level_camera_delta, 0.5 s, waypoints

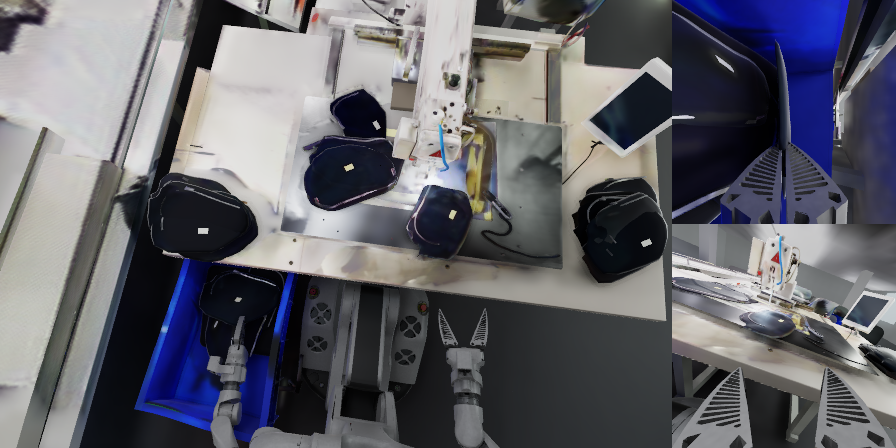R 376 1217 29, 13 34 93, 94 -33 -1, 119. L -379 1537 11, 1 38 92, 0 -92 38, 2. Camera 1719, -1 97 25, 100 1 0

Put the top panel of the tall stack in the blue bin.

R500500500500500500499 L500500496497499500576
